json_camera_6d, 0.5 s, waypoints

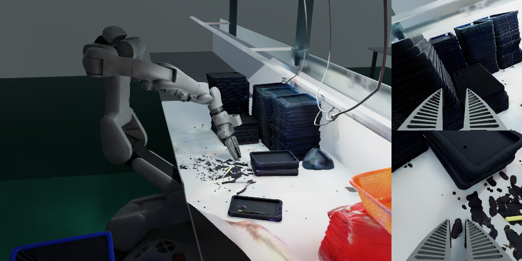R 210 131 2042, 40 91 8, -50 29 -82, 28. L 59 -169 2267, 92 29 25, 2 61 -79, 41. Camera 841, 0 -94 -34
{"right": {"position": [0.210, 0.131, 2.042], "rotation": [0.771, -0.283, -0.570, -0.498, 0.291, -0.817], "gripper": 0.028}, "left": {"position": [0.059, -0.169, 2.267], "rotation": [0.383, -0.733, -0.562, 0.015, 0.613, -0.790], "gripper": 0.041}}

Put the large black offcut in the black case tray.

{"right": {"position": [0.210, 0.131, 2.043], "rotation": [0.772, -0.277, -0.573, -0.499, 0.295, -0.815], "gripper": 0.013}, "left": {"position": [0.059, -0.169, 2.267], "rotation": [0.383, -0.733, -0.562, 0.016, 0.613, -0.790], "gripper": 0.042}}
